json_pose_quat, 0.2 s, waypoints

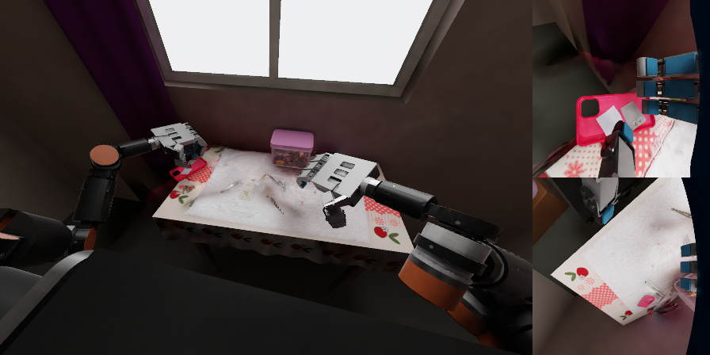R 471 -109 110, 9 -45 -89, -96 -28 4, 141, tips -102 -34 149, -164 -200 127, -134 -218 126, -105 -236 124. L 639 460 39, 7 27 -96, 100 -3 6, 17, tips -100 67 135, -95 109 131, -59 108 117, -32 119 108. Base. Head 12 46. Camera 126 13 553, 68 15 -72, 22 -98 0
{"right": {"position": [0.471, -0.109, 0.110], "rotation": [0.156, 0.779, -0.581, 0.177], "gripper": 0.141, "thumb": [-0.102, -0.034, 0.149], "index": [-0.164, -0.200, 0.127], "middle": [-0.134, -0.218, 0.126], "ring": [-0.105, -0.236, 0.124]}, "left": {"position": [0.639, 0.460, 0.039], "rotation": [0.072, -0.709, -0.692, -0.118], "gripper": 0.017, "thumb": [-0.100, 0.067, 0.135], "index": [-0.095, 0.109, 0.131], "middle": [-0.059, 0.108, 0.117], "ring": [-0.032, 0.119, 0.108]}, "base": [0.000, 0.000, 0.000], "head": [0.208, 0.798]}

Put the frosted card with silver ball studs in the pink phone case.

{"right": {"rotation": [0.157, 0.778, -0.582, 0.177], "gripper": 0.142, "ring": [-0.105, -0.236, 0.123]}, "left": {"position": [0.639, 0.461, 0.037], "gripper": 0.016, "index": [-0.095, 0.109, 0.132], "ring": [-0.032, 0.119, 0.107]}, "head": [0.206, 0.798]}
